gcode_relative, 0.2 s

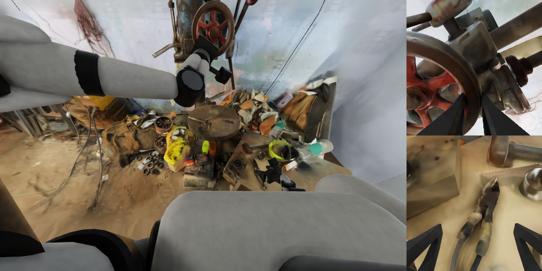R 419 -320 71, 74 31 -60, 39 -92 1, 79. L 565 63 668, 100 -9 2, 7 51 -86, 18. Base. Camera 64 61 756, 69 1 -72, 1 -100 0

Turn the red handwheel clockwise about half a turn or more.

T1 G91 G1 X0.0 Y0.0 Z0.0 A0.0 B0.0 C0.0 S79.2
T2 G91 G1 X0.4 Y6.3 Z3.8 A7.2 B-0.7 C0.3 S13.5
